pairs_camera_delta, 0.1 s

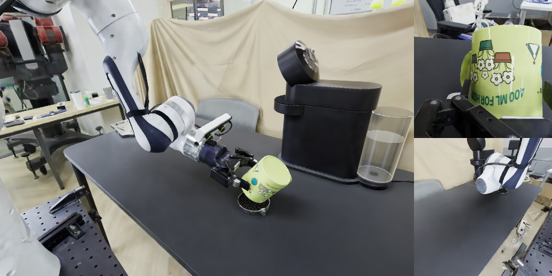R 131 106 575, 80 41 -43, -58 38 -72, 81. Camera 446, -7 -91 -42

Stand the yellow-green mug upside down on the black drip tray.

position x=+5 y=+14 z=+10 rotation rx=+0.7 ry=-0.4 rz=+1.0 grip=-40
